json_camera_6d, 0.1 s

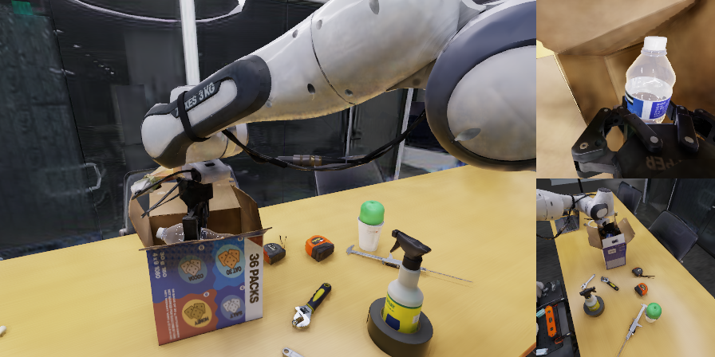R -165 151 620, -4 95 31, -1 -31 95, 63. Camera 529, -1 -95 -31
{"arm": {"position": [-0.165, 0.151, 0.620], "rotation": [-0.999, -0.037, -0.024, -0.012, -0.309, 0.951], "gripper": 0.063}}

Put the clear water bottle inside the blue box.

{"arm": {"position": [-0.163, 0.191, 0.636], "rotation": [-0.996, -0.025, -0.086, -0.073, -0.316, 0.946], "gripper": 0.023}}
